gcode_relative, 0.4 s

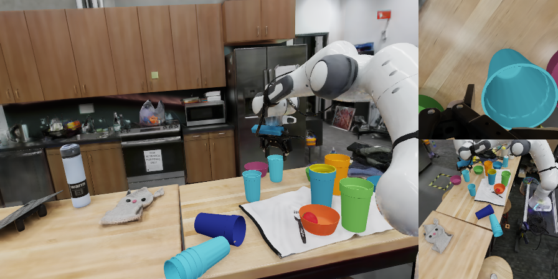R 744 -106 109, 0 0 -100, 86 50 0, 88. Camera -207 435 493, 94 -23 -24, -26 -96 -9

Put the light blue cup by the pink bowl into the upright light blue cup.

G91 G1 X-1.7 Y-0.7 Z0.4 A-0.1 B0.1 C0.0 S48.3
